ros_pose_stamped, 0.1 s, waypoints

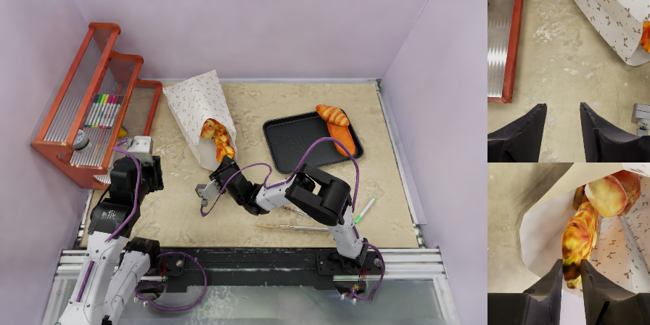R 338 84 58, 76 50 -42, 30 30 91, 17. L 228 284 202, 85 -1 -53, -1 -100 0, 38. Camera -155 24 977, 47 -1 -88, -1 -100 0
right_pose: {position: {x: 0.3383, y: 0.0838, z: 0.0584}, orientation: {x: 0.367, y: 0.757, z: 0.462, w: 0.279}}
right_gripper: {position: 0.0173}
left_pose: {position: {x: 0.2284, y: 0.2840, z: 0.2018}, orientation: {x: 0.874, y: -0.005, z: 0.486, w: 0.004}}
left_gripper: {position: 0.0376}

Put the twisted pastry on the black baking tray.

right_pose: {position: {x: 0.3215, y: 0.0817, z: 0.0766}, orientation: {x: 0.377, y: 0.740, z: 0.484, w: 0.277}}
right_gripper: {position: 0.0000}
left_pose: {position: {x: 0.2291, y: 0.2844, z: 0.2017}, orientation: {x: 0.875, y: -0.003, z: 0.484, w: 0.001}}
left_gripper: {position: 0.0383}
